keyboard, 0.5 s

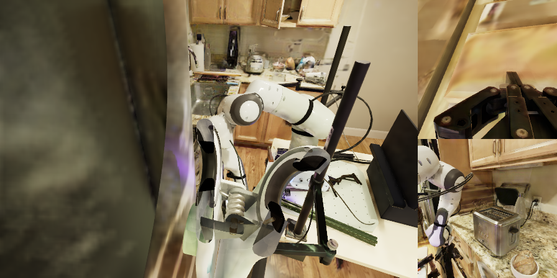R -13 969 563, -40 83 40, -49 18 -85, 0. Camera 759, 0 57 82, 100 0 0

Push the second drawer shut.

> a16 r4 w4 x1
